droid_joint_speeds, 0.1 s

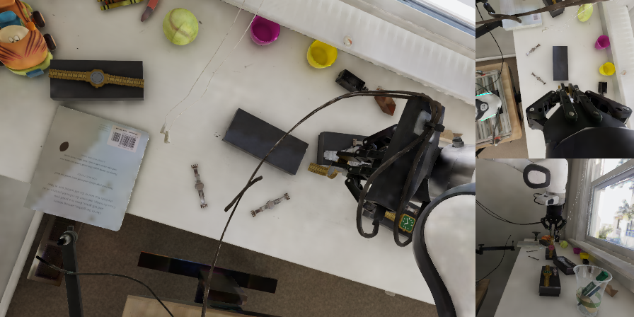R joints -1 -18 -8 -130 21 115 89, 482 6 156, 11 36 -93, 96 -26 1, 16. Camera 388 282 709, 11 -19 -98, 19 -96 21

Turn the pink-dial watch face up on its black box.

[-0.02, -0.02, -0.07, -0.01, 0.05, -0.05, -0.10, 1.00]
